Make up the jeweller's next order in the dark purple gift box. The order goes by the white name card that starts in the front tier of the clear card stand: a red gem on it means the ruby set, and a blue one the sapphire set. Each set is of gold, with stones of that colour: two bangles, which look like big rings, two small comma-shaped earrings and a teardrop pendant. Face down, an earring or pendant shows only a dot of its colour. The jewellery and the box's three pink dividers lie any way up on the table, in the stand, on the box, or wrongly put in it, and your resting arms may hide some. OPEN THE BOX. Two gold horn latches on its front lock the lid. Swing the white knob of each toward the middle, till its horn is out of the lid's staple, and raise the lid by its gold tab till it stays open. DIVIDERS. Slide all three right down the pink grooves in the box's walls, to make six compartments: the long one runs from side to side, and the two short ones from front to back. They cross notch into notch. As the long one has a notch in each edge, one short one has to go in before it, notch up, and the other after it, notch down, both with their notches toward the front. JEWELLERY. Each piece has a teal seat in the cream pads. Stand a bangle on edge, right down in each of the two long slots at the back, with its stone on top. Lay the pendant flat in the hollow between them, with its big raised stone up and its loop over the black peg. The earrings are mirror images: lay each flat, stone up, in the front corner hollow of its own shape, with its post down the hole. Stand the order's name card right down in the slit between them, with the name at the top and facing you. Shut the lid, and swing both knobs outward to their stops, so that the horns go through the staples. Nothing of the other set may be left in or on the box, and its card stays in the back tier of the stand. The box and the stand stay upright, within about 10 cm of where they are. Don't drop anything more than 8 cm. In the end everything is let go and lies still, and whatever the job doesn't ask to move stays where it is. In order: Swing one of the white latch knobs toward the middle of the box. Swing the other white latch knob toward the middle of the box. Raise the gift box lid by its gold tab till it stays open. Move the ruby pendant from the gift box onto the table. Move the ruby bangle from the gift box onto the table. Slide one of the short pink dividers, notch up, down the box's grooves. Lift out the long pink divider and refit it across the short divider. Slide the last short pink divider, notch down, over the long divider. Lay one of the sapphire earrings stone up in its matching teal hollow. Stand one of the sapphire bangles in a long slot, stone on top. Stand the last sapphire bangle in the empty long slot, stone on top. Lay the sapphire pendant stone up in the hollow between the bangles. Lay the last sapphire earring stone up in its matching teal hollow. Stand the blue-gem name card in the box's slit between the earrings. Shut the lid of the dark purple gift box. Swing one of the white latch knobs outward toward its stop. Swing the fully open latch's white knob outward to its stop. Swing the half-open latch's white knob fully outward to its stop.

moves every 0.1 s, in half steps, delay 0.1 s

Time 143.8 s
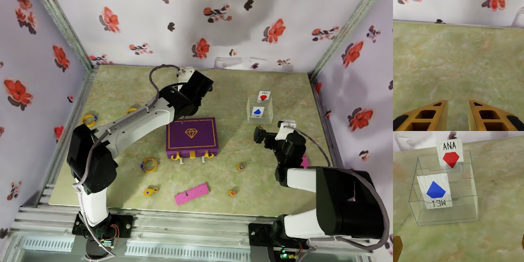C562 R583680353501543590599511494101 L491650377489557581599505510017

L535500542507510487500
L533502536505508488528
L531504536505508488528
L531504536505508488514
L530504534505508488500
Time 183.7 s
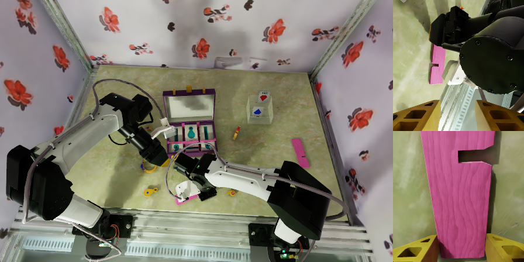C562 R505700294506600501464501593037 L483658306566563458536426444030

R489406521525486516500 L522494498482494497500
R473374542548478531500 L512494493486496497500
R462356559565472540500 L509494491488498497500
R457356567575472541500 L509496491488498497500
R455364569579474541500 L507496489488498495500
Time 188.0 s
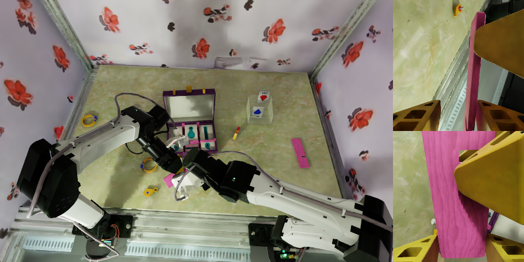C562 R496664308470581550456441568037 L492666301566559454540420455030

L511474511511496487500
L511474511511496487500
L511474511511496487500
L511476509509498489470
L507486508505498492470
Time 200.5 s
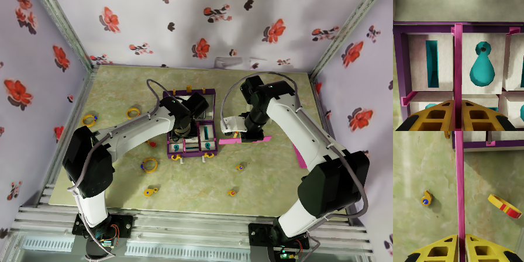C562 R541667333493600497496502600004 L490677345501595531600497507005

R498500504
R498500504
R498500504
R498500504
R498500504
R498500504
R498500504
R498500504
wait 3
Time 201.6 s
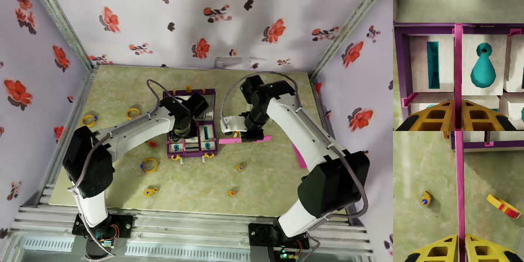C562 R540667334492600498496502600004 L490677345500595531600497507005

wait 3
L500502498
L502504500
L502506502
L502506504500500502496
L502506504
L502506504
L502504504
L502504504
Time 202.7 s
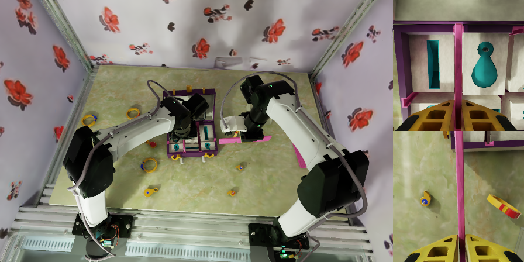C562 R540667334493600497496502600004 L490678344500595531600498507005

L502504504
L502504504
L502506504500500500496
L500510504500500502496
L500514504
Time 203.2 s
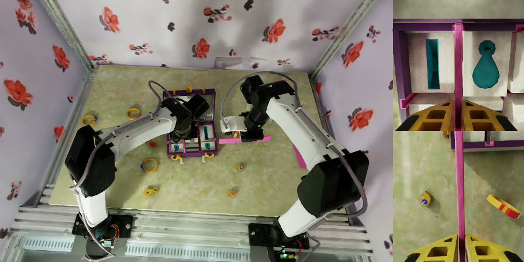C562 R540667334493600497496502600004 L490680344499596530600499507005

L500516504498500502496
L500514504
L500516502
L500522504
L500528504
L500528504
L500532504
L498538506500498500496
L497544508
L500500500500500500496
L500500500
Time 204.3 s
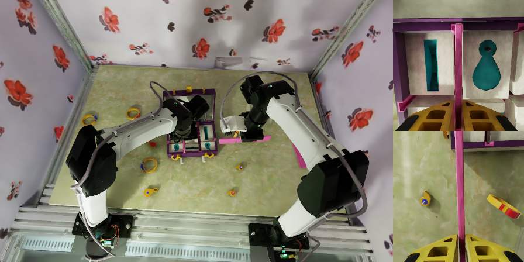C562 R540667334493600497496502600004 L490681344499596530600500506005

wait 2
L498496500
L498490500
L498480502
L500470504
L500474504502498498496
L498486504
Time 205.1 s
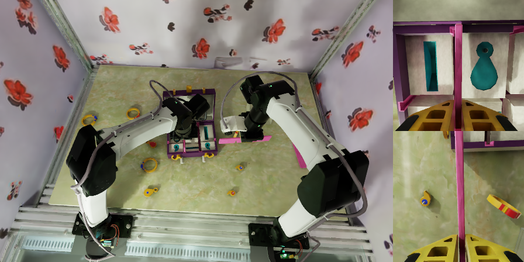C562 R540667334493600497496502600004 L491679345499595530600499506005

L496496502502496498496
L496500502
L494500502
L494500500
L494500500
L494500500
L494500500
L494500500
L496496502
L500492502
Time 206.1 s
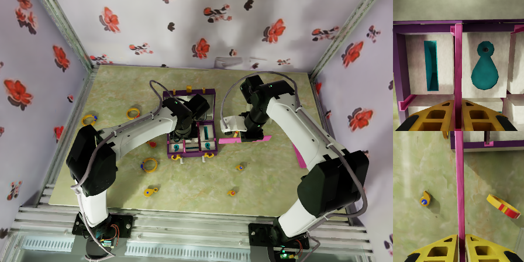C562 R540667334492600498496502600004 L490680345499595530600499506005

L500492502
L500492502
L500492502
L500490502
L500492500
L500490500
L500492502
L500492500
L500492500
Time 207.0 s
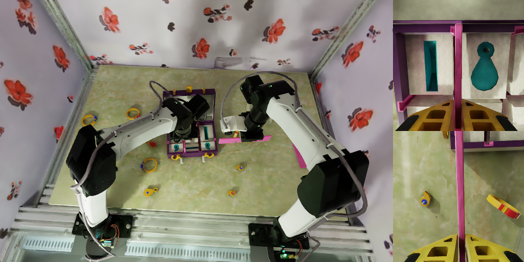C562 R540667334492600498496502600004 L490680345499595530600499507005

L500494500
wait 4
L498500502
L496500502500498500496
hold
hold
L496500502
hold
L498502502
L498504502
L496510502498498502496
L496514502
L496520502496500504496
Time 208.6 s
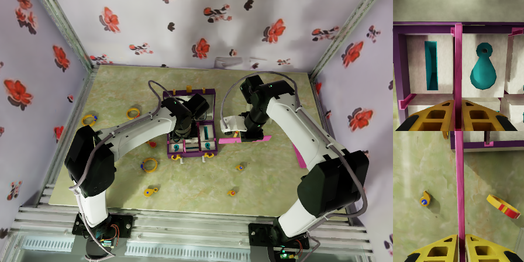C562 R540667334492600498496502600005 L490679345500595531600498508005

L496524500496500506496
L498526500494500506496
L498528500494500506496
L498534500494500504496
L498540500496500504496
L498540500496500504496
L500540502
L502538504
L502542504
L502546504498500502496
L502552504
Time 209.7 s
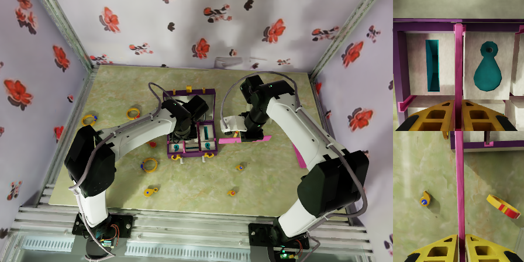C562 R540667334492600498496502600005 L490681344499595531600498508005

L500500500500500500496
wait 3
L500496500
L500492500
L502482502
L504472504
L502480504
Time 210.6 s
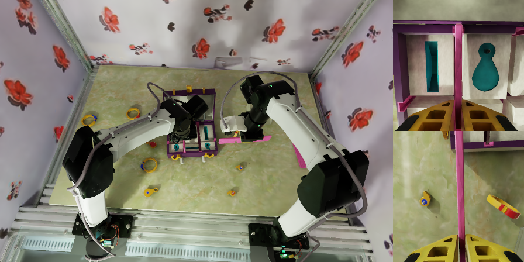C562 R540667334492600498496502600005 L490679345501595532600497508005

L500494500
L496508496496502504496
L496512498496502504496
L496512498496502504496
L496512498496502504496
L496512498496500504496
L496512498496500504496
L496512498496500504496
L496512498496500504496
L498512498496500504496
L498512496
L498508498
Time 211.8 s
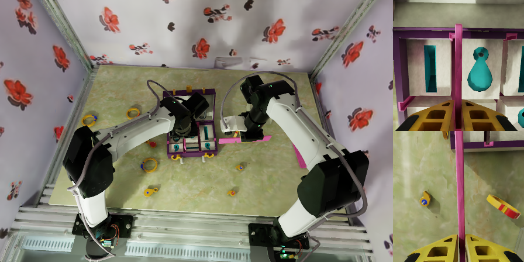C562 R540667334492600498496502600005 L491678346501595532600497508005

hold
hold
L502496502
hold
hold
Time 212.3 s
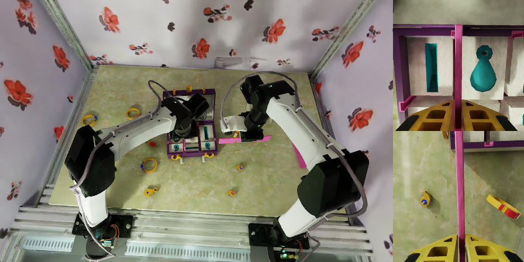C562 R540667334492600498496502600005 L490679345500595531600498508005

hold
hold
L500502498
L498502498498502502496
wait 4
L500502500
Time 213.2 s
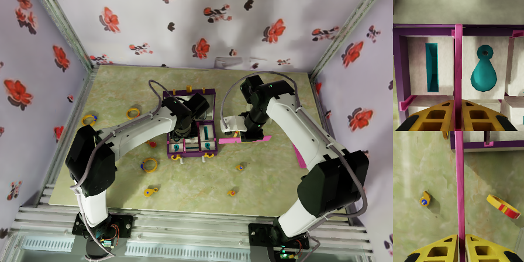C562 R540667334492600498496502600005 L490679345499595531600498508005

L500504500
L500510498
L498514498498500502496
L498520498496500504496
L498524498496500504496
L498520498
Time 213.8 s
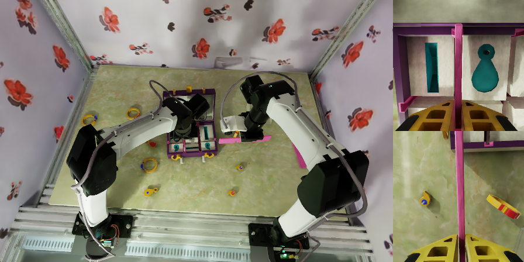C562 R540667334492600498496502600005 L490680345498595530600500507005

L500514498
L500514498
L500520498
L500520500
L500526498
L500532498
L500534498500500498496
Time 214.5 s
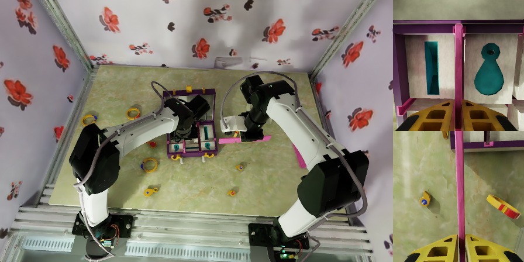C562 R540667334492600498496502600005 L490682345497596529600501507005

L500536498
L500536498502500498496
L500530498
L500524498
L500518498
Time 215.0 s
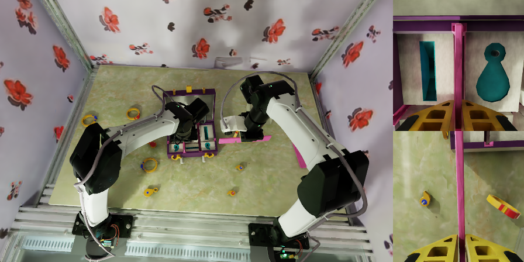C562 R540667334492600498496502600005 L490686345497595530600501507005

L500516498
L500512498
L500508498
L500504498
hold
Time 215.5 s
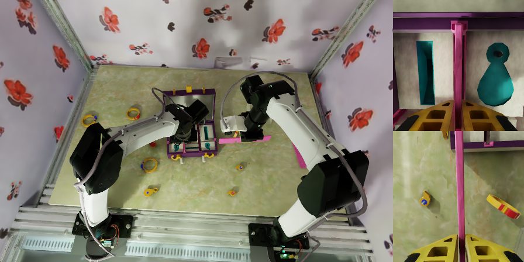C562 R540667334492600498496502600005 L490687345498595530600500507005

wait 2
L500502498500500500514
L500502498500500500507
hold
L508502499
L506502498
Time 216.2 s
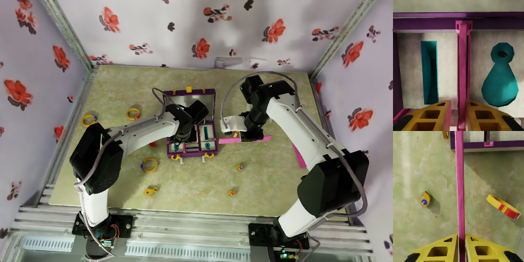C562 R540667334492600498496502600005 L489687345496595530600502507012

L506502498
L506502498
L506502498
L506502498
R500486502 L506490498
R500470506 L506478498
R483452509 L502458496498502494500
R468442504498498498496 L498436494496506494500
R431472495494498496496 L471426484491520487500
R397506485490498495496 L442418472489534481500
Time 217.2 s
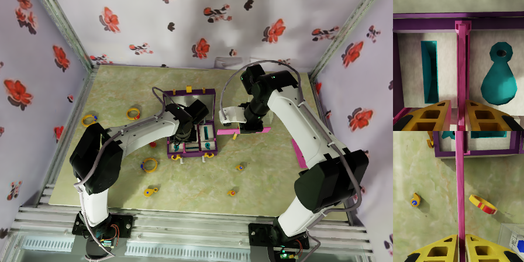C562 R537659340490599504496496600004 L489686345497595530600502506011

R370536483487498493496 L405416457492552472500
R363546492489504493496 L368416443496566472500
R366544501496508494496 L367418439510576467500
R364540510500510496496 L397424437521588458500
R377538513504508498496 L415432438539594459500
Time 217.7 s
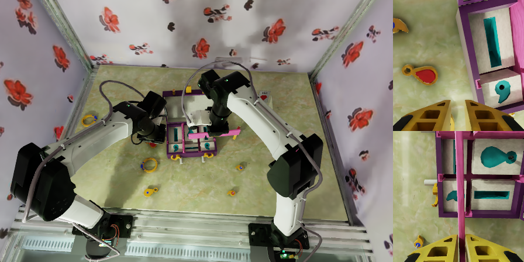C562 R509666338491600497492502600004 L465677338517596524597488480011

R387538514504508498496 L424428449557594458500
R426542509504508496496 L431426459574592465500
R455544509504506496496 L437422464586588470500
R484538505504506494496 L464430474579576478500
R492532507506504496496 L489440481567564485500
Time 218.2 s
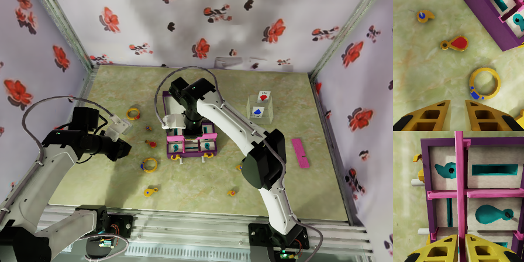C562 R492673339490599496494503600004 L441669326543582537579486441011

R496528502506502494496 L517452487545550487500
R498522500504500494496 L527462488529536488500
R496512502506500496496 L527466490519524487500
R498512500506498494496 L525468490513516487500
R498512500504498494496 L521470490511512487500
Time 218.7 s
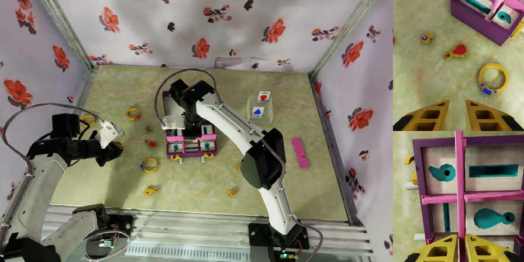C562 R491676340490599497496503600004 L439665325552574542564498423011

R500512498504498494496 L521472490509508487500
R498510496 L517474491507506487500
R500510496 L514482493503504490500
R500504500 L510490495500502494500
L506496498
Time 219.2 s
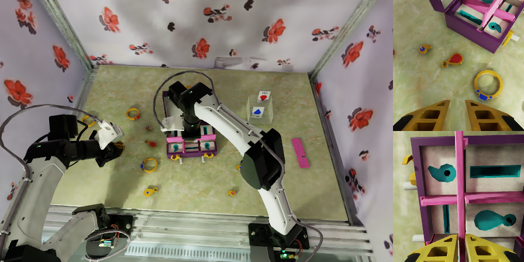C562 R491677340493600499495501600004 L441662324558569543561499421011

L502496500
L500496502
L500496502
L500496504
L500496504
L498496504
L498496504
L498496504
L498496502
hold
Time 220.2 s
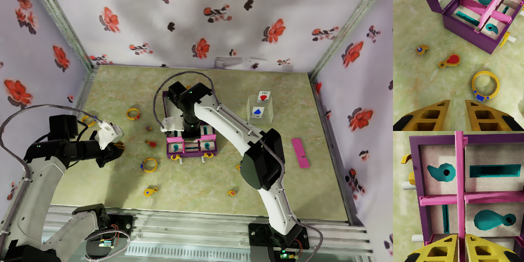C562 R491677340493600499495501600004 L442661323558569543561498421011

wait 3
R500502504500502500496
R503504508
R501506508500504502496
R499504508
R498502506
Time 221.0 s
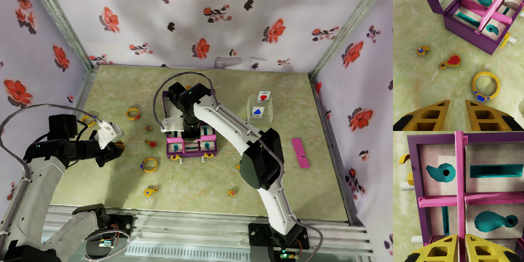C562 R491678340493600498495501600004 L441661323558569543561498421011

R500502504
R502502504
R502502504
R502502502
R502502502
hold
R504502502
R504502500
hold
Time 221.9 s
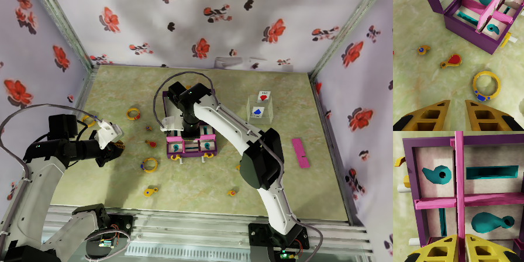C562 R491678341492600499496500600004 L441661323558569543561498421011

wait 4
R494498494
R489496491500496502496
R489496491
R489496491
R491496493
R491496493
R494496494
R494494494
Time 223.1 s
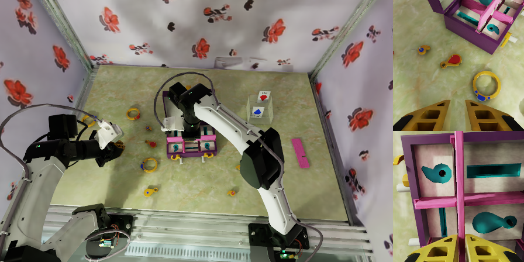C562 R491679341493600499497501600004 L441661323558569543561498421011

R496494496
R496494496
R498496498
R498494500
R500494500
R500496500
R500496500
R500496500
R500496500
R500496500
R500496500
R500496500
R500496500
R500496500
R500496500
R500496500
R500496500
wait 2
R504496504
R507494508502502500496
R507494508
R507494508
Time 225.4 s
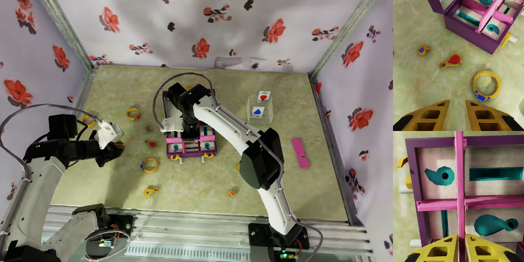C562 R490679340492600498496501600004 L441661323558569543561498421011

R507494508
R507494508
R507494508
R507494508
R504496506
R504500504500502500496
R504508504498502498496
R504512504
R504518504496502496496
R504522504496502496496
R504524504496502496496
R502526506496502496496
R502532504496502496496
R504536504496502496496
R504542504496502496496
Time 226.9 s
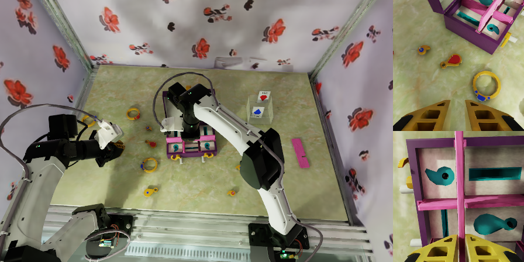C562 R490679340492600499496501600004 L441661323558569543561498421011

R504544504
R502538506
R502540504
R502542502
R502538502
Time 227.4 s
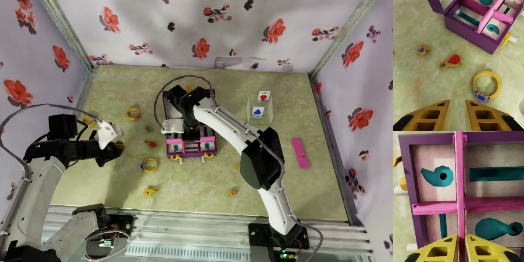C562 R491682340492600498496501600004 L441661323558569543561498421011

R502538502
R502538502498500498496
R502538502
R502536502
R500530504
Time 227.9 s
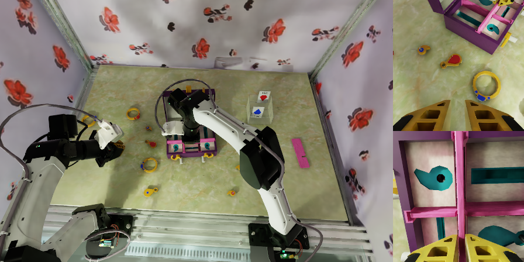C562 R491686340492600499496501600004 L441661323558569543561498421011

R502526502
R502522502
R502520502
R504520502
R504520502
R504520502
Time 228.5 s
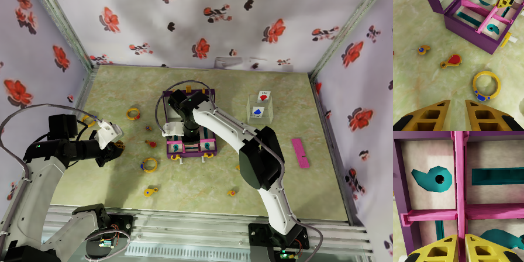C562 R491687340492600499496501600004 L441661323558569543561498421011

R502516502
R502516502
R504514502
R502514502
R502514502
R502514502
R502512500
R502506500
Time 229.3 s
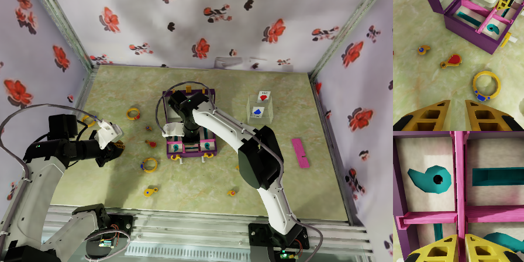C562 R491689340493600498496502600004 L441661323558569543561498421011

hold
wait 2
R500500500500502500514
R500500500500502500507
hold
hold
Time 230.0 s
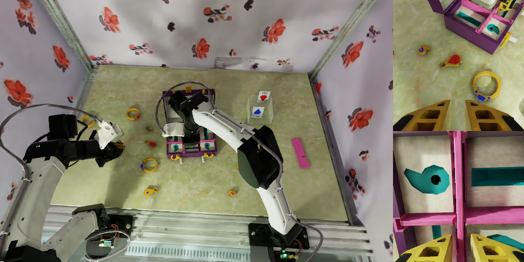C562 R491689341493600498496502600013 L441661323558569543561498421011

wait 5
R500486498
R500472500
R510452501502504500500
R520434501500508500500
R570438499498526498540
R612442500500542496540
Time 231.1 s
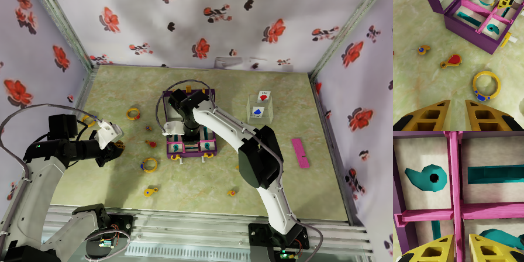C562 R492687341493600498498502600021 L441661323558569543561498421011

R654444497500558496531
R665442506504566498512
R663448515510568497506
R662456517510570497500
R661464515510568495500
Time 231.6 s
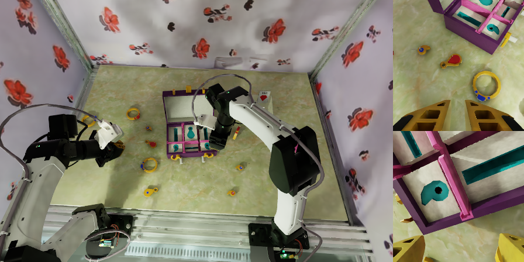C562 R525684341496600493537508592061 L441661323558569543561498421011

R663468515510568493500
R663478513509566491500
R663488511507566491500
R663500511507566489500
R663506511507564489500
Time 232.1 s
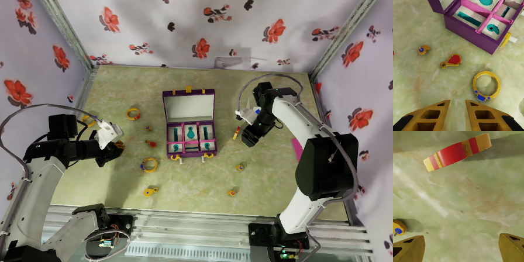C562 R562684343496600493576508564061 L441661323558569543561498421011

R663508513507564489500
R665512512505564488500
R661520511501562488500
R657528511497560490500
R624516517499546490500
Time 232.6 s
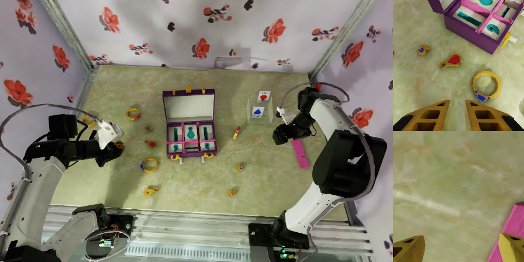C562 R597690341495600493597506523061 L441661323558569543561498421011

R594502521503534490500
R549490519503516490500
R525486516503506492500
R515486513503502492500
R515488511503502492500
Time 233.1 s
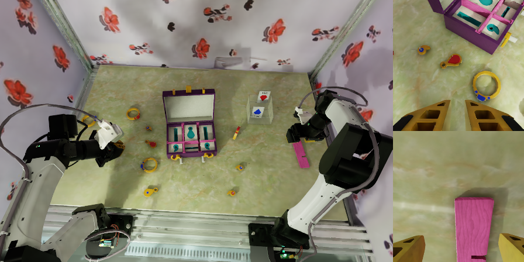C562 R610693342496600493600505505061 L441661323558569543561498421011

R515488511501500492500
R513488511501500492500
R513488509502500494500
R506494504
hold
